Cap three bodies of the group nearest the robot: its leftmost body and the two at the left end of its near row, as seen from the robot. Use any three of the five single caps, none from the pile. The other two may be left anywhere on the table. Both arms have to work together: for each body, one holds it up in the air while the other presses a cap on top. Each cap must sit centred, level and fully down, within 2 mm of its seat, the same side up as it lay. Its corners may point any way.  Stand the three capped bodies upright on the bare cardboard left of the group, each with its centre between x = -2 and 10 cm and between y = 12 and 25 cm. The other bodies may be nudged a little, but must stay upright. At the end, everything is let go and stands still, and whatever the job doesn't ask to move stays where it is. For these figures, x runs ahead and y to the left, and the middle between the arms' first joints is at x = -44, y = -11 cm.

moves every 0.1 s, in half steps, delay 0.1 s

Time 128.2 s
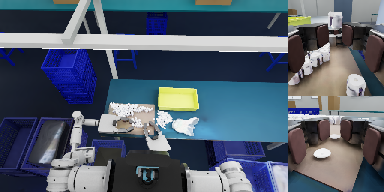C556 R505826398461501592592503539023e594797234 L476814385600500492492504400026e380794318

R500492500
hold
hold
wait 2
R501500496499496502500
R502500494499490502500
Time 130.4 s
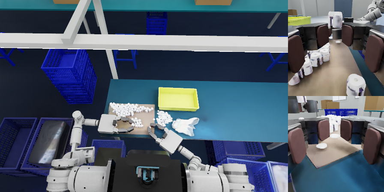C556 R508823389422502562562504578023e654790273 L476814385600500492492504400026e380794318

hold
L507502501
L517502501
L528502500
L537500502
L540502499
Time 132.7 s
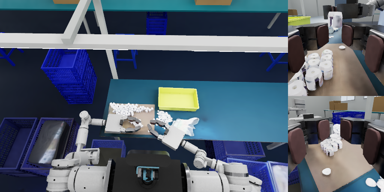C556 R508805388416502554554505584023e664782280 L491815387600500493493504400026e388796317

R500466500500494500500e524468537 L559502497
R502474504e515480523 L561500498
R502486501 L554498497
R500494500 L548498498
L535496498
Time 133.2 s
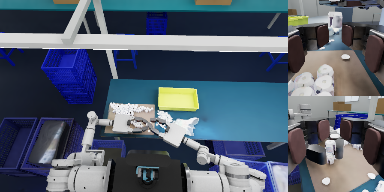C556 R508799388414502551551504586023e669776287 L506816387600500493493504400026e396797316

L524492496
L514494499
L508496499
Re504494511
Re504494511
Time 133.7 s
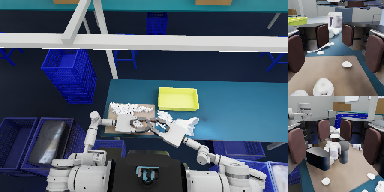C556 R508799388414502551551505586023e669776287 L511815386600500493493504400026e399798315

hold
hold
hold
hold
Re504492514 L500498500
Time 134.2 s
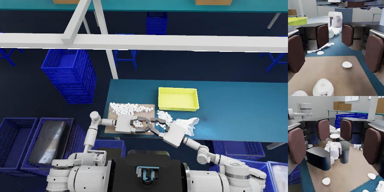C556 R508799388414502551551504586023e669775288 L511815386600500493493504400026e399798315

Re504492511 L500496500
L499496502
L499494502
L500494500
L500496500
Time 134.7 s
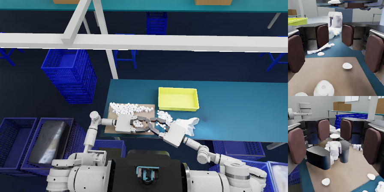C556 R508798388414502551551504586023e670774289 L511813386600500493493504400026e399798315

hold
Le491498505
Le491498505
hold
hold
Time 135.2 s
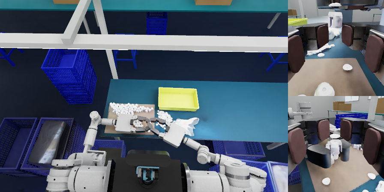C556 R508798388414502551551504586023e670774289 L511813386600500493493504400026e398798315

hold
hold
Re502492510 L498500499
Re502492510 L498498499
hold
L498498499
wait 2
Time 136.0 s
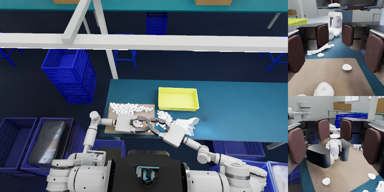C556 R508798388414502551551504586023e670774290 L511813386600500493493504400026e398798315

hold
hold
hold
Re502494507 L500498500
Re501496506 L500494500
L500492500
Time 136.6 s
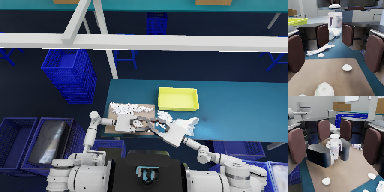C556 R508798388414502551551504586023e670773291 L511812386600500493493504400026e398798315

L500492500
L498492499
R500502500 L500490500
R500506500 L500494500
R500508500
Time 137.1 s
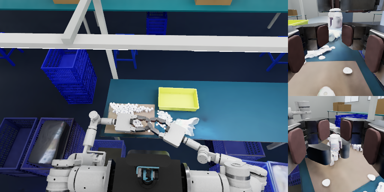C556 R508798388414502551551505586023e670773291 L510810387600500493493504400026e398798315

R500506500
hold
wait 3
R500502500
R500506500
R500508500
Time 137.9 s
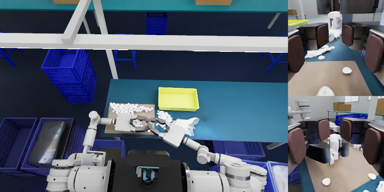C556 R508799388414502551551505586023e670773292 L510810386600501493493504400026e397798314

R500510500
R500512500
R500512500
R500508500
R500506500
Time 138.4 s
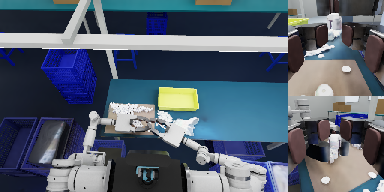C556 R508800388414501551551504586023e670773293 L510811386600501494493503400026e397798314

hold
hold
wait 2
R500504500
R500506500
R500506500
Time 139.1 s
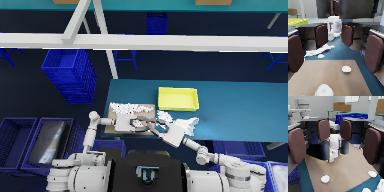C556 R508801388414501551551504586023e670773293 L510811386600501493493503400026e397798314

R500506500
hold
hold
hold
hold
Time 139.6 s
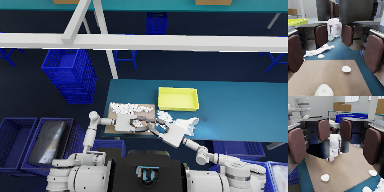C556 R508802388414501551551504586023e670773293 L510811386600501493493503400026e397798314

hold
R500498500
R500494500
R500490500
R500488500
R500486500502498501529
R502484501502498501529
R502480501501500498507e501506483
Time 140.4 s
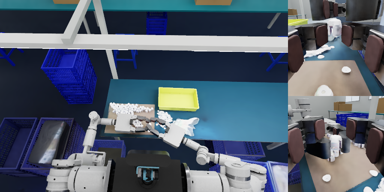C556 R508801388413502550550505586049e670772293 L510811386600500493493504400026e397798314

R500472500e499512473
R502474501499502502540 L489502501
R500480500499500502540 L475504503
R500486500500500500521 L435506507499498504500
R500490500500500500511 L399510510499496507500
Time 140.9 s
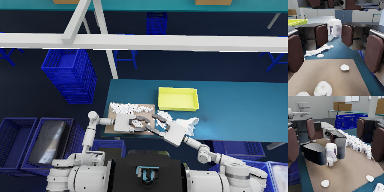C556 R508796388414502550550504586095e670775288 L506811386600501493493504400026e395798314

R500490500e496506492 L382512515501494508500
R500492500 L379512515501494508500
R487498497 L378512514499494507500
R474504494 L376512515499494507500
R442516486498498496500 L376514515501494508500
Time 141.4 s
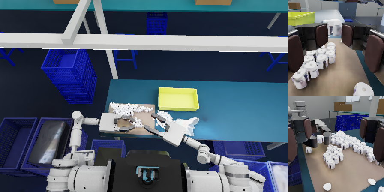C556 R506795388413502550550504587101e664780282 L475814389600508497497503400026e378795313

R414530482497496495500 L376512515501494508500
R404528481496498499500 L376512515499494507500
R403532480497498497500e366564452 L376512515499492507500
R401532479495498496500e368550459 L391518514499494507500
R400530480495498496500 L407524509501496506500
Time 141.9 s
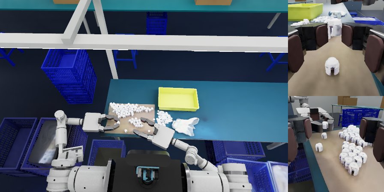C556 R481806382412510547547503588101e633800269 L439818393599515504503503400026e361787316

R407530481497496497500 L440530507
R417534484497496497500 L466536503
R444536496e438508493 L485532503
R466534503e463504501 L496528502
R484524507 L500518500498500499510
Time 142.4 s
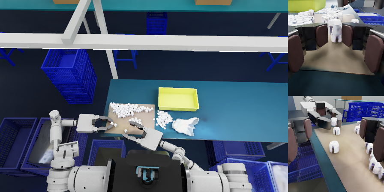C556 R464815379411513545545503589101e614805267 L430825394599516505504504400026e355781321

R491518505 L500512500497500500510
R495508503 L502506501
hold
L500500500500500500516
L500500500500500500515
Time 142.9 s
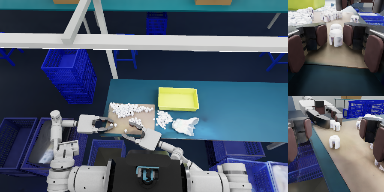C556 R462819380411513545546504589101e613805268 L429827393599516505504503400040e356780323

L500502500500500500505
hold
hold
hold
L500492500
L500486500
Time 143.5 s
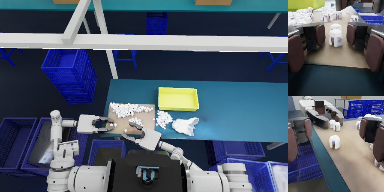C556 R462819380411513545546504589101e613805268 L430827393599516504504503400050e356780322

L501472498
L503456497
L516466480501500498540
L530482463501500496540
L538490454501500496521
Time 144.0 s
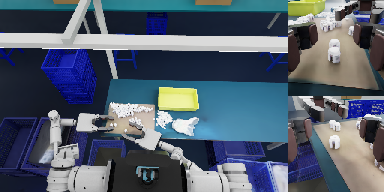C556 R462819380411513545546504589101e613805268 L432819391599515505504503400084e357785316

L542494449501500496510
L536498452499500494500e535536454
L530500460e532528464
L517498483
L504500495
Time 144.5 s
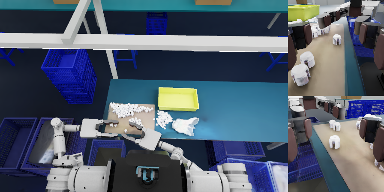C556 R462819380411513545546504589101e613805268 L442817380599511504504503400100e363794303

hold
hold
R497502500500500500460
R497504500500500500460
R496506502498502499489
R493508502498502499491e484502492
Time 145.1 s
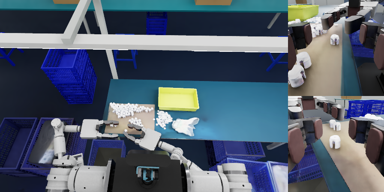C556 R461819380412513545546504589055e612805268 L442818379599511504504503400100e364794302

R490506502
R492508501
R490514502
R492520504
R493520502
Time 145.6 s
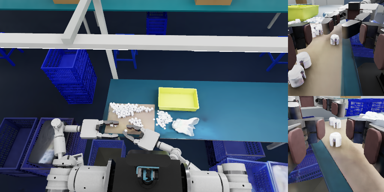C556 R459822381412513545546505589051e610805268 L442818379599511504504503400100e364794302

R493518502e495500506
R496512502e494500501
R497504503
R499500502
hold
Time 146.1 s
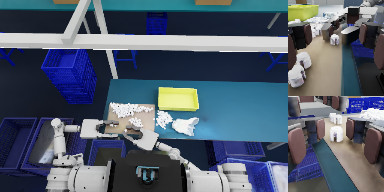C556 R458826381412514545546504589051e610805270 L442818379599511504504503400100e364794302

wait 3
R502498501
hold
R503498503
R502498501500500500476
R502498501501500498476
hold
hold
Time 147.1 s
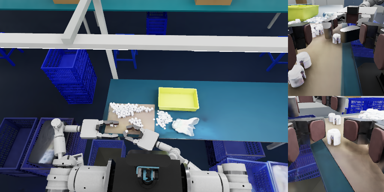C556 R458825382412514545546503589023e610805270 L442818379599511504504503400100e364794302

hold
hold
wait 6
R500498500
R500496500
R500484500
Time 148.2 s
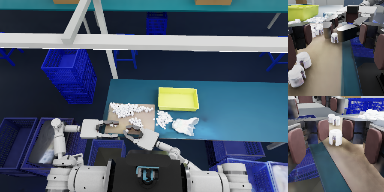C556 R458824382412514545546503589026e609805269 L442818379599511504504503400100e364794302

R500472500
R500456500 L507500501503500497460
R500444500500500503500 L513500500501500496460
R499436502501500506500 L536498501502500491493
R499436502 L557498500504500488495
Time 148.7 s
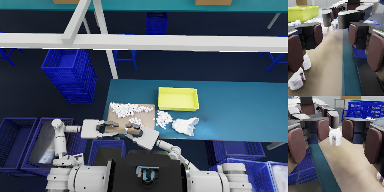C556 R458814382412513545546504589026e605805266 L444817379600509504504504400057e365795302

R500454500500500503500e480500486 L561498498504502488500
R500472500 L558496498504502488500
R502488501 L547496500501500493500
R502496501 L536496501
L521492499
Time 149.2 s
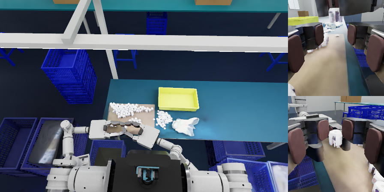C556 R458805382411511545546504589026e602805265 L458816380600500504504507400056e374798302

L511490499
L504494501
Re515500507 L502496501
Re515500507
hold
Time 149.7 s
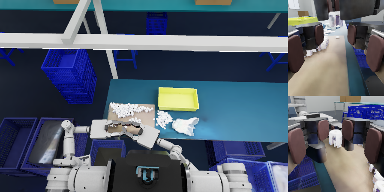C556 R458806381411511545546505589026e602805265 L460815380600500504504507400056e376799301

hold
hold
L501500498500500500484
L501500498500500500484
L503500497
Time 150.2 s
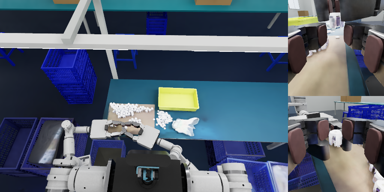C556 R458806381411511545546505589025e603805265 L461815380600500504504507400040e376799301

L503500497
L503500497
L503498497
hold
hold
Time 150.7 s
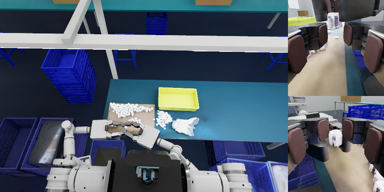C556 R458806381411511545546505589025e603805265 L461815379600500504504507400040e376799300

hold
hold
L500500500
L497500500
L497500500500500500491
L499500502500500500491
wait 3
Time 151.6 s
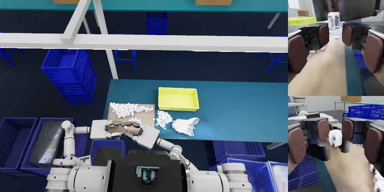C556 R458805381411511545546505589026e603805265 L461815379600500504504506400031e376799300

hold
hold
hold
L500500500500500500495
L500500500500500500495
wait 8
R500500500502500501527
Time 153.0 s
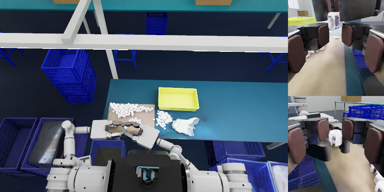C556 R457805381411511545545505589026e603805265 L462815379600500504504506400026e376799300

R500500500500500500527
R500502500500500500506
hold
hold
hold
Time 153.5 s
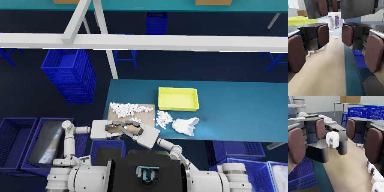C556 R458805382412510546546505589050e603805265 L461815379600500504504506400026e376799300

hold
hold
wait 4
R500494500
R500486500
R505478497
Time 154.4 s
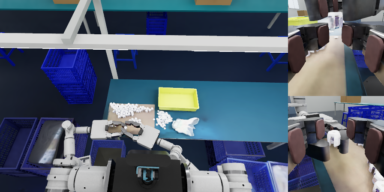C556 R458805381411510545546504589051e604805265 L461815379600500504504506400026e376799300

R512472495
R530476488500502500500
R548484485
R566500508498514499496 L506500502
R579514533497524497500e476488419 L511500506500502500500
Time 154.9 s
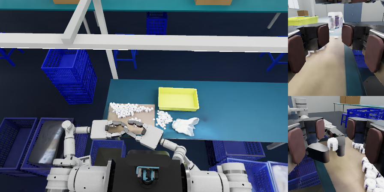C556 R468799381414511550550503586046e603804257 L461815379600500504504506400026e376799302

R583520544496528499500 L528498513500508500500
R587522555497532500500 L543498520497510500500
R585524557496532499500 L549496525497510500500
R584526556497532497500 L552496525497512500500
R584524558497534500500 L539496519498510499500
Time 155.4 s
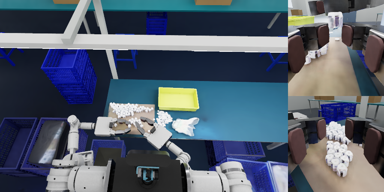C556 R489804394430513570571504571046e593799240 L471815383600500497497504400026e379797310

R585526557496534499500 L525496513500506500500
R587524558496532499500 L512498507
R586524560497532500500e430470487
R567530547498526499500
R547536534498520499500
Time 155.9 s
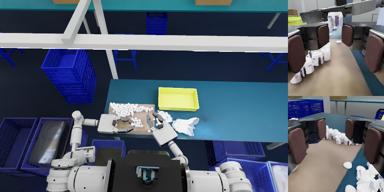C556 R514812411456516588590504544046e575792232 L475814386600500493493504400026e380794318

R524542517498510499500
R502548501
R500534500
R500518500e492496501
R500506500e488496498
